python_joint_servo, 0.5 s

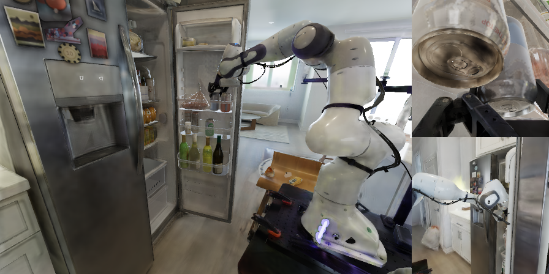R joints -53 21 32 -89 -22 141 14, 712 -354 1178, 50 -28 -82, 49 87 1, 67. Camera 80 633 1254, 55 -78 -30, -81 -58 2
arm.servo_j([-0.924, 0.368, 0.558, -1.547, -0.380, 2.464, 0.252])
arm.gripper.move(0.067)

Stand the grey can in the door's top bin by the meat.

arm.servo_j([-0.917, 0.368, 0.551, -1.545, -0.375, 2.461, 0.251])
arm.gripper.move(0.080)
